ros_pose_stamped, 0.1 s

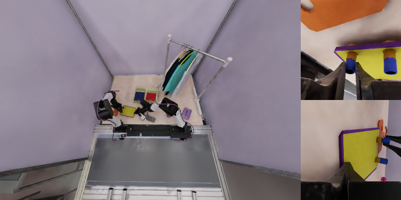R 173 189 19, -41 80 -44, 11 52 85, 0. L 190 349 47, -21 -2 -98, 84 -52 -17, 16. Camera -164 -15 962, 47 3 -88, 1 -100 -3
right_pose: {position: {x: 0.1726, y: 0.1888, z: 0.0187}, orientation: {x: 0.054, y: -0.846, z: -0.488, w: 0.210}}
right_gripper: {position: 0.0000}
left_pose: {position: {x: 0.1898, y: 0.3493, z: 0.0466}, orientation: {x: -0.866, y: -0.488, z: 0.099, w: 0.044}}
left_gripper: {position: 0.0157}

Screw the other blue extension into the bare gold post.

right_pose: {position: {x: 0.1706, y: 0.1867, z: 0.0120}, orientation: {x: 0.045, y: -0.852, z: -0.477, w: 0.212}}
left_pose: {position: {x: 0.1917, y: 0.3475, z: 0.0474}, orientation: {x: -0.848, y: -0.519, z: 0.095, w: 0.042}}
left_gripper: {position: 0.0000}
